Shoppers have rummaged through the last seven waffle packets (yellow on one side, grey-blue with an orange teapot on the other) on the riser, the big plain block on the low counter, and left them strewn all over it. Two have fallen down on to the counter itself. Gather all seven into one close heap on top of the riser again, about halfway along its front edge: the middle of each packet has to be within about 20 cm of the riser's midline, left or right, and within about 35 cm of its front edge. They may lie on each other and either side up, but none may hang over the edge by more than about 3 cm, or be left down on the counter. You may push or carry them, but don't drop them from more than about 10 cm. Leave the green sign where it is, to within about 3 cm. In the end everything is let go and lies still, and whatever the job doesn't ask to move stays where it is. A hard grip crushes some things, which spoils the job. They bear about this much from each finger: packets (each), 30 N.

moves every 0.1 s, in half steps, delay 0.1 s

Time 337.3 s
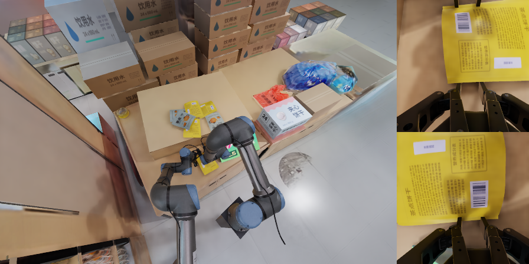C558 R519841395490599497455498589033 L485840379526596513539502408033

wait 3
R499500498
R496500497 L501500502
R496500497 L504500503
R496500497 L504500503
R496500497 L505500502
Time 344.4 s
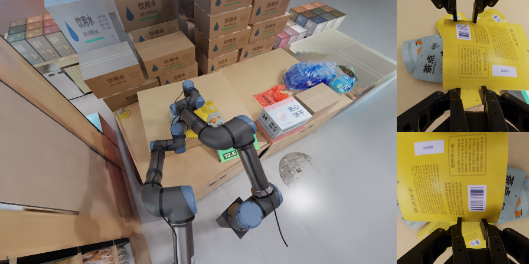C558 R475757460503599511401501516033 L470763427514578561598500478033

R447494541511438499500 L513502541504440500500
R453502535509446500500 L512508539498448501500
R457510531507454501500 L511514535497454499500
R470526521505468502500 L506528527495468498500
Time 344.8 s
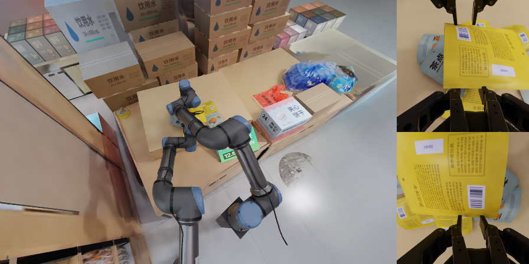C558 R466757467498598518402502479033 L473764434491576564599500514033

R480536513503478501500 L504540519497478499500
R492542507503490501500 L499546507498490501500
R497542504 L499542503
R499526507 L500530491
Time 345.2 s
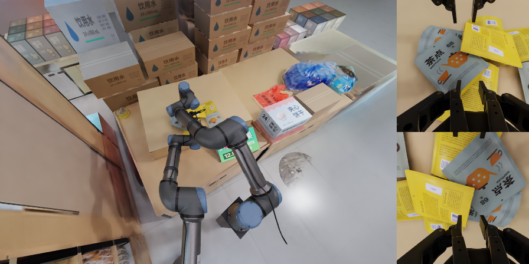C558 R462763469495598520406502467033 L474771437483577561596500527033

R497514511 L503520485
R496500518 L506510474
R497496523 L508498473
R497496520 L507494476
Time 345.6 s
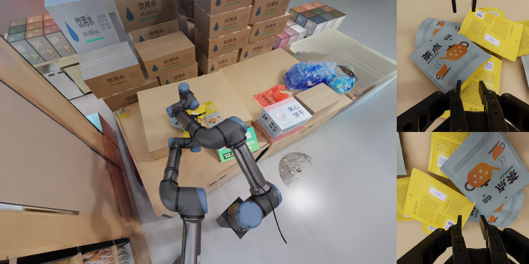C558 R461766471495598520406502467033 L475776434483578561596500527033

R497496515 L504494482
R499498507 L501492493
R502498503 L499492498
L499492503
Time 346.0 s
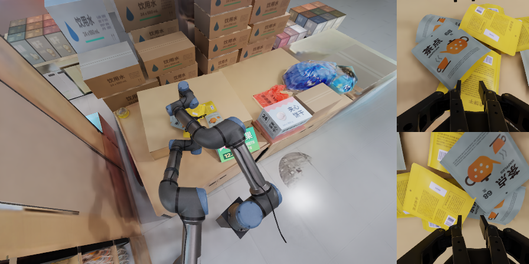C558 R461765473495598520406502467033 L476776431483578561596500527033

L498492501
L498492501
L498494501
L498496501
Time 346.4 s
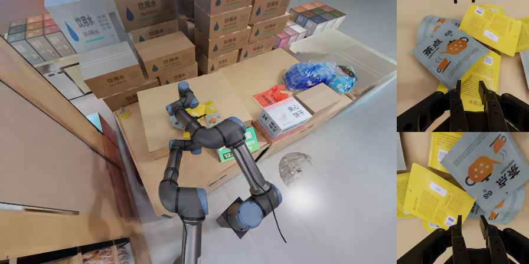C558 R461765473495598520406502467033 L476776431483578561596500527033

hold
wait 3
R500490500 L502490495
R498480501 L504484486
R501458497500500500511 L508464466500500500512
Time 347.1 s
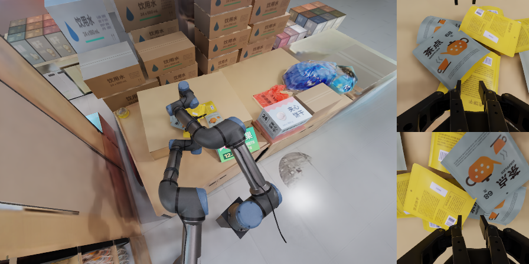C558 R461765473495598520406502467033 L476775430483577561596500527033

R502440495500500500511 L516452450500500500512
R505424481500500500524 L519436423500500500525
R509420470500500500514 L520430409500500500514
R512420456500500500528 L518432392500500500528
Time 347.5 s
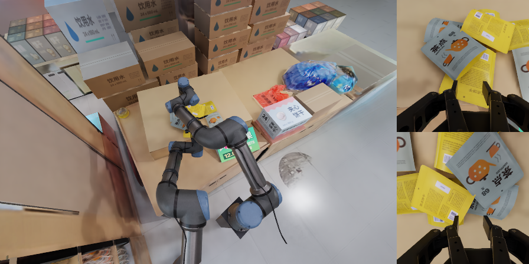C558 R462754471495598519406502467051 L478766420483578561596500527051

R516426450500500500517 L517434390500500500516
R517436452500500500525 L513444396500500500525
R515442457500500500513 L512450406500500500512
R510460472500500500514 L508468436500500500514
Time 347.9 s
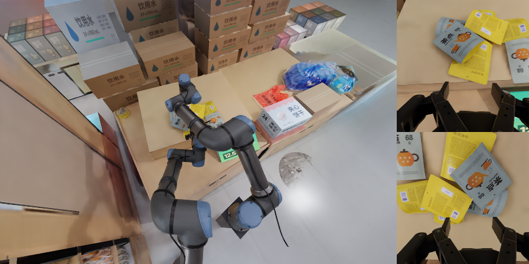C558 R465741463495598519406502467078 L480754401483578561596500528079

R504474479500500500505 L507478455
R502490492 L504490482
R500496496 L504496491
hold
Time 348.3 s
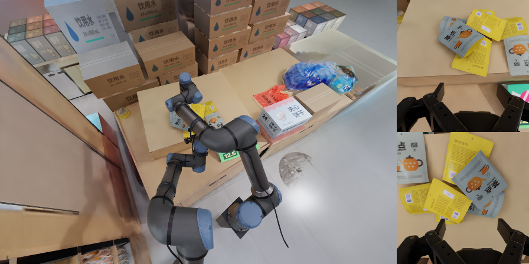C558 R466737459495598519406502467088 L481750393483578561596500528088

hold
hold
hold
hold
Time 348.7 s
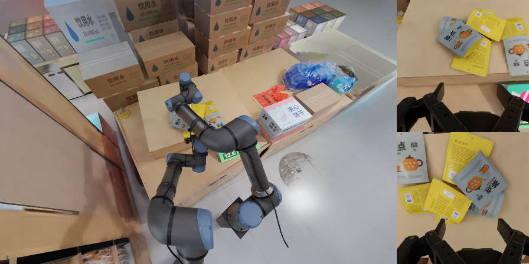C558 R466737459495598519406502467088 L481750393483577561596500528088

hold
hold
hold
hold
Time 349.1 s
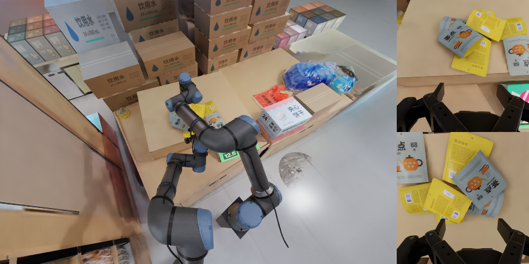C558 R466737459495598519406502467088 L481750393483577561596500528088

hold
hold
hold
hold
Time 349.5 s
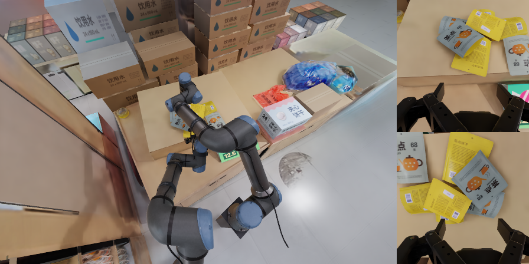C558 R466737459495598519406502467088 L481750393483578561596500528088

done
